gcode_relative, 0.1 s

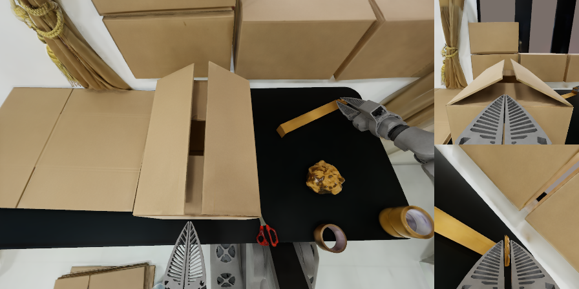R 796 -285 73, 85 18 -49, 48 -66 58, 11. L 312 297 278, 99 -1 -14, -1 -100 0, 0. Camera 321 238 698, 40 0 -91, 0 -100 0

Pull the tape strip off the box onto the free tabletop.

T1 G91 G1 X-0.4 Y0.2 Z-0.2 A0.0 B0.0 C0.0 S0.0
